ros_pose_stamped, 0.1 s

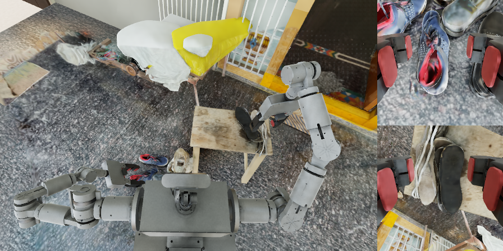R 442 -418 655, 11 2 -99, -23 97 0, 106. L 320 344 123, 22 -53 -82, -92 -39 0, 106. Camera -144 1 1586, 53 -1 -85, 1 -100 2
right_pose: {position: {x: 0.4417, y: -0.4181, z: 0.6550}, orientation: {x: -0.117, y: 0.992, z: 0.006, w: 0.056}}
right_gripper: {position: 0.1058}
left_pose: {position: {x: 0.3200, y: 0.3436, z: 0.1233}, orientation: {x: 0.797, y: -0.525, z: 0.250, w: 0.167}}
left_gripper: {position: 0.1060}

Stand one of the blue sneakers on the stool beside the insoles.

right_pose: {position: {x: 0.4411, y: -0.4195, z: 0.6532}, orientation: {x: -0.116, y: 0.991, z: 0.006, w: 0.060}}
right_gripper: {position: 0.1056}
left_pose: {position: {x: 0.3272, y: 0.3451, z: 0.1135}, orientation: {x: 0.797, y: -0.524, z: 0.249, w: 0.166}}
